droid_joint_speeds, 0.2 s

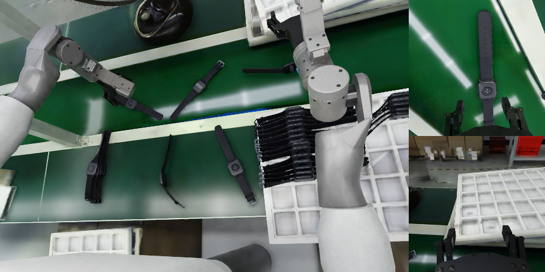R joints 0 8 1 -102 8 29 7, 574 -222 217, 95 15 -27, 15 -99 -1, 72. L joints -64 32 75 -48 20 -12 -76, 530 309 59, 0 0 -100, -88 47 0, 60. Camera 131 -208 720, 31 32 -89, 1 -94 -34

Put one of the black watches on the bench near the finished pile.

[0.00, 0.00, 0.00, 0.00, 0.00, 0.00, 0.00, 0.00, 0.13, -0.07, 0.04, 0.25, 0.06, -0.06, 0.25, 0.17]
